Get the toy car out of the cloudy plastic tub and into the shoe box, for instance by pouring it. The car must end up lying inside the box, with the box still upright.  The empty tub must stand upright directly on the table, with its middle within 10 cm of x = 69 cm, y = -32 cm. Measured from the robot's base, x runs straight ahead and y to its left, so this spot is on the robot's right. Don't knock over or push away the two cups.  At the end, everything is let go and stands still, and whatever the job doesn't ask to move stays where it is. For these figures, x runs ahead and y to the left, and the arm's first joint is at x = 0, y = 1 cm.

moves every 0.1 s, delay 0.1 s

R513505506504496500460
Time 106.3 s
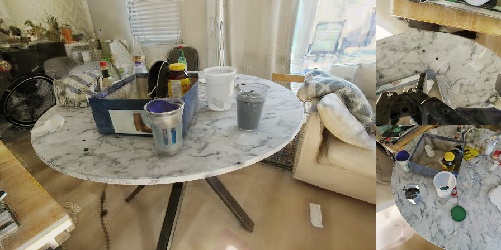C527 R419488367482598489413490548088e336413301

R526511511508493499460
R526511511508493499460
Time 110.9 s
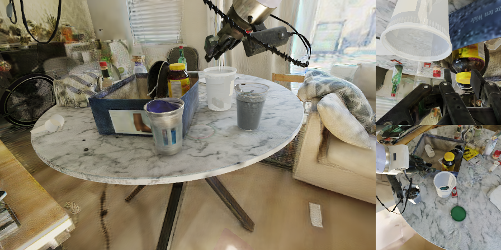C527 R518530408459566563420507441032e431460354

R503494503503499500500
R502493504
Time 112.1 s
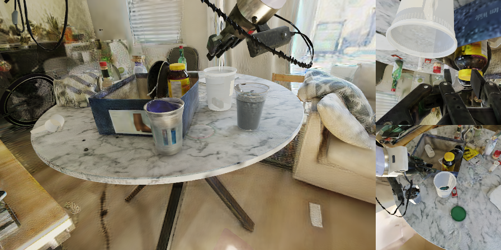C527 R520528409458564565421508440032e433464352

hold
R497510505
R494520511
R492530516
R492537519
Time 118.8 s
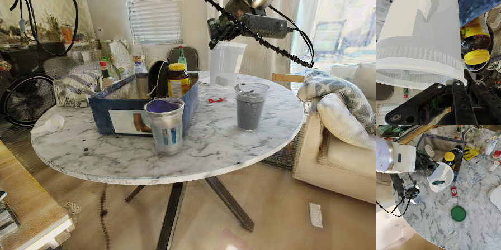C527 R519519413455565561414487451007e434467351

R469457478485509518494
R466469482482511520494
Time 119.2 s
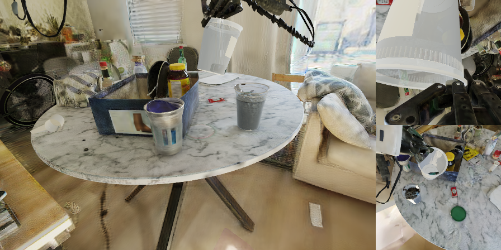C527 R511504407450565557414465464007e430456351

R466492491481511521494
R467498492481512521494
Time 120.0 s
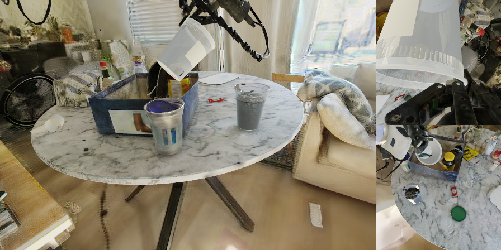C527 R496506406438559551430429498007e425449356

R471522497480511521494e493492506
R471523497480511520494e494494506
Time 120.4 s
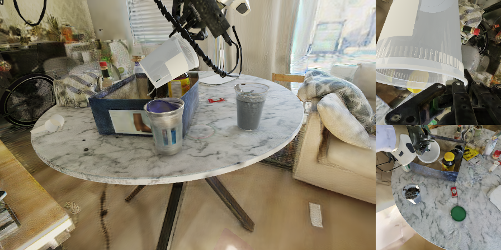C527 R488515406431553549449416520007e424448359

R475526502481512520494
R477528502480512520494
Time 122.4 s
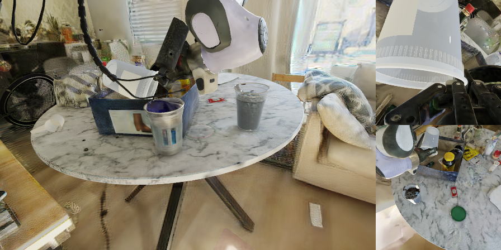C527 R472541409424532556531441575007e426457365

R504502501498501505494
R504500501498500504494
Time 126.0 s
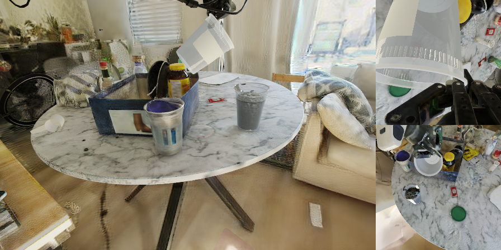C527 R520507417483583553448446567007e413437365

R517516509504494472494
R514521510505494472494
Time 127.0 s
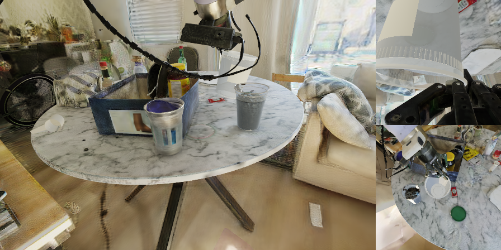C527 R531533426530572562416490553007e407435372

R498520496501498482494
R500520495501499483494
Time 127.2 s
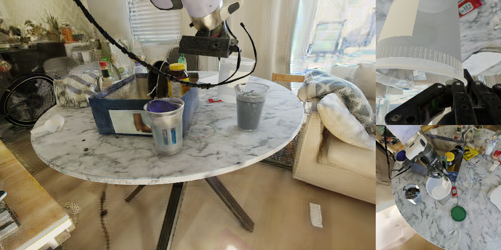C527 R530535427535569564414496551007e407435372

R500519494501499486494
R501519492500500490494
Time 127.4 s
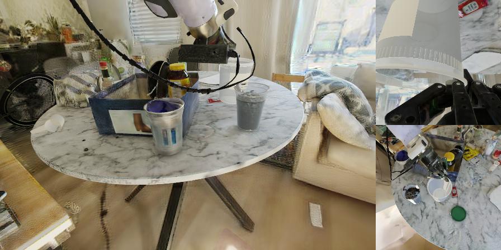C527 R530537428538566565414500550007e407436372

R502516492499501493494
R502514492499502495494
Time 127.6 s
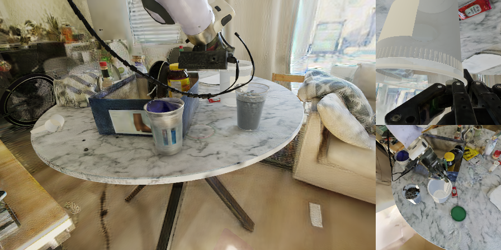C527 R530540427540564566413503549007e407437373

R502513493499502497494
R502513493499502497494
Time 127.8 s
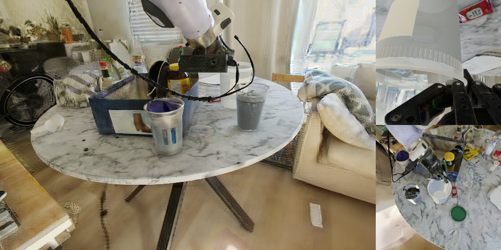C527 R530541427540564566413504549007e408437373

R502514493498502497494
R503513494499502497494
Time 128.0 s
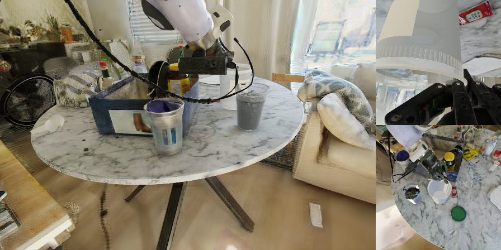C527 R529543427540564566413504549007e408438373

R503510494499502497494
R504507494499502497494
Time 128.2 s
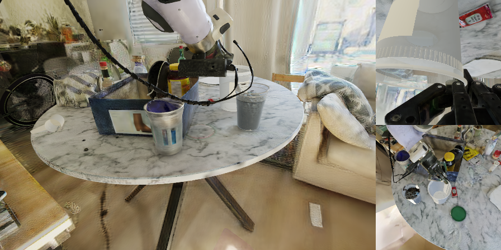C527 R529545427540564566413504549007e408438373

R505504494499502497494
R505503494499502497494
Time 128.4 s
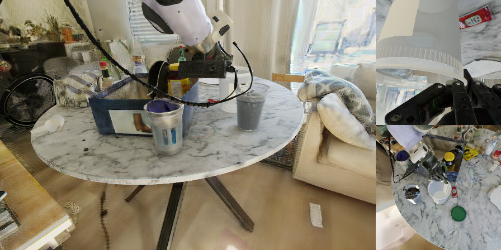C527 R529545427540564566413504549007e408439373

R505503494499502497494
R505503494499502497494
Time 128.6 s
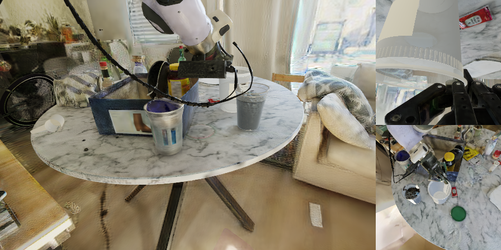C527 R529545427540564566413504549007e409439373

R504503495499502498494
R503502496
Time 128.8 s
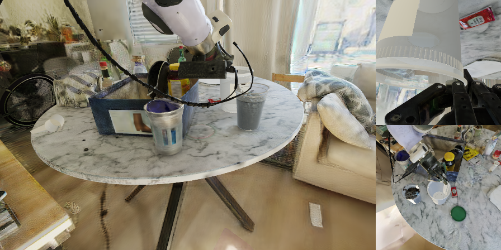C527 R530545426542564565413506550007e409439373

R501501498
hold
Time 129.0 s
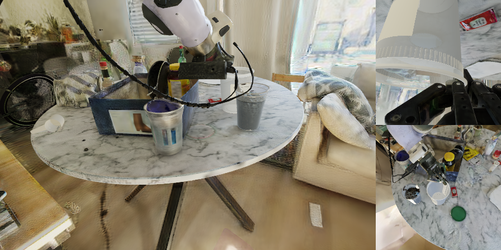C527 R530545426543564564414506551007e409439373

hold
hold
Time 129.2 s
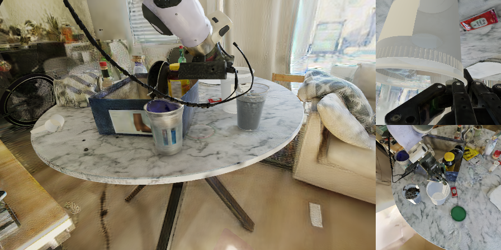C527 R530545426543564564414507551007e409439373

hold
R500500500500500500526
R500500500500500500526
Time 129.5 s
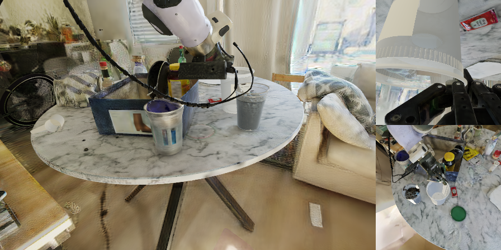C527 R530546426543564564414507551007e409439373

R500500500500500500525
R500500500500500500516
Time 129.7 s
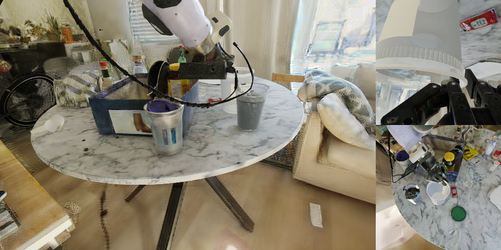C527 R530546426543564564414507551021e409439373

R500500500500500500507
hold
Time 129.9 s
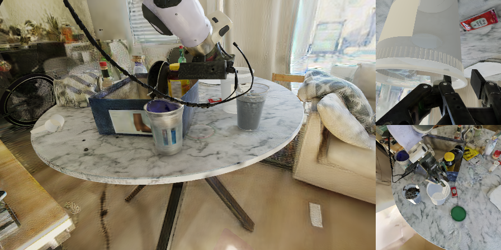C527 R530546426543564564414507551033e409439373

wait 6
R497489496
R495477491
R490457484
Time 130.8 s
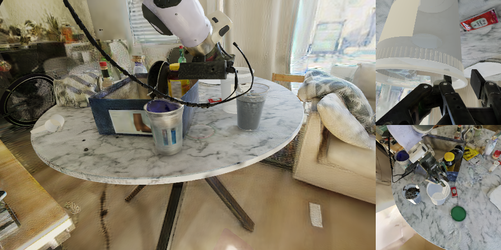C527 R530545425543564564414507551032e409439373

R484439477
R477433473500500502528
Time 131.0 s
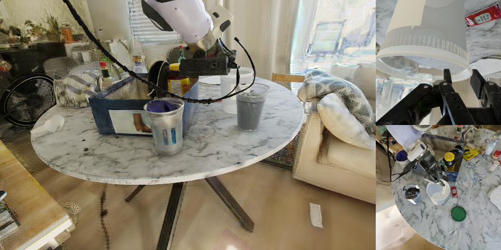C527 R532538423545563564415509551032e407435371

R471433473500500503528
R471454481500499504526
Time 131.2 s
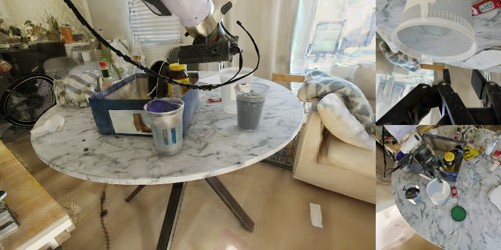C527 R532530420545562564415509552039e405431368

R473476488499499504517
R476494494499499504508
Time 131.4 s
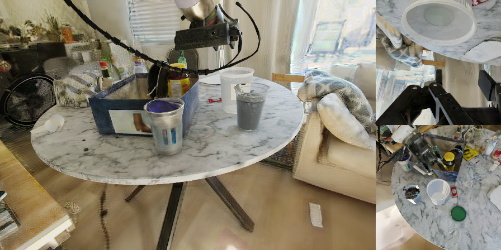C527 R530521417546561565415509552060e401426365

R480503496498499505500
R484504497498499504500
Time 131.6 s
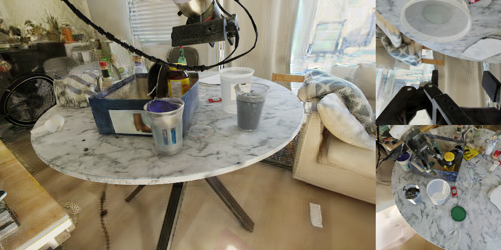C527 R528521417545561565415508552061e400424364

R487501497498499503500
R490498497
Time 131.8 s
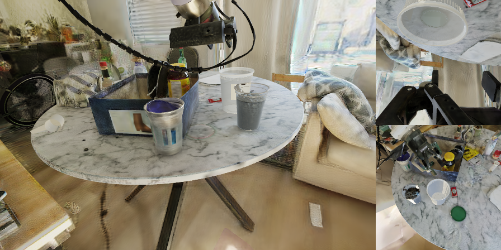C527 R527523417544563564414508551060e399424364

R493496498
R495496498
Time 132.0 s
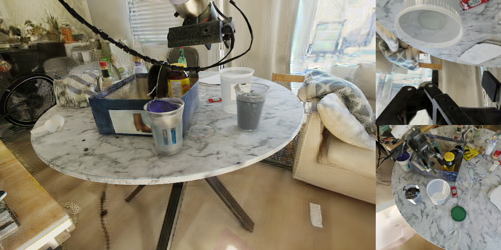C527 R526522417543564564414507551060e398424364

R498498499
hold
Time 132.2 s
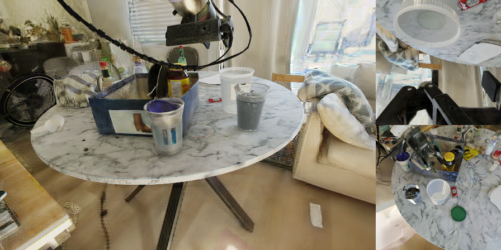C527 R525522416543564564414507551060e398423363

hold
R501501501
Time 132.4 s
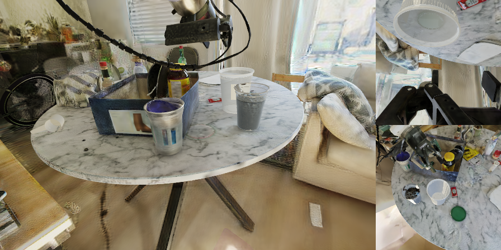C527 R524521416543564564414507551060e397423363

R502501501
R502501501
R502501501
R502501501
R502501501
R502501501
R502501501
R502501501
R502501501
R502501501
R502501501
R502501501
R502501501
hold
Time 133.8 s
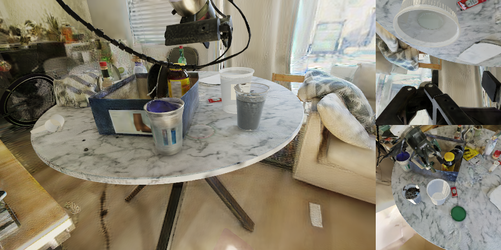C527 R524522416543564564414507551060e398423363

hold
hold
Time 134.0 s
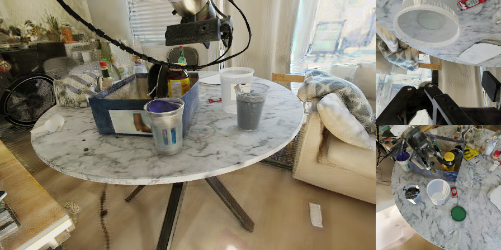C527 R525522416543564564414507551060e398423364

hold
hold
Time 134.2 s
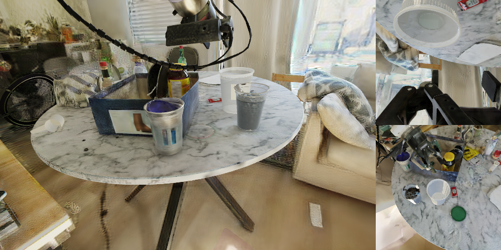C527 R525522417543564564414507551060e398423364

done
